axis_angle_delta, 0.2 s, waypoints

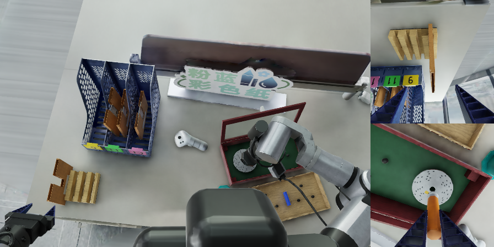R 341 -183 108, 2 1 -100, -61 80 0, 18. L 168 504 192, 53 -5 -84, 12 99 1, 73. Camera 71 49 1255, 33 0 -94, -2 -100 0

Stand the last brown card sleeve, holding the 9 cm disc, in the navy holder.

right rotation: 0.52 -0.85 -0.08 0.1; gripper: 0.0
left position: 0.7 0.1 -1.3; rotation: -0.30 -0.92 -0.23 0.6; gripper: 7.3
